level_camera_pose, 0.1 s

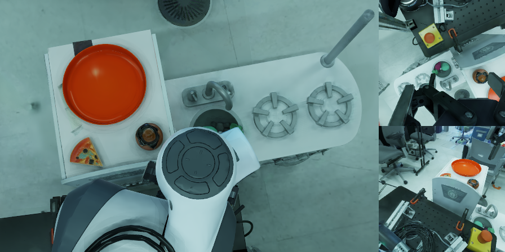R 0 771 38, -3 100 -3, -96 -2 28, 88. Camera 967, 0 98 18, 100 0 0
R500693259497600497404498528088

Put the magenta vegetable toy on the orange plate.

R507700269495600498410496543088
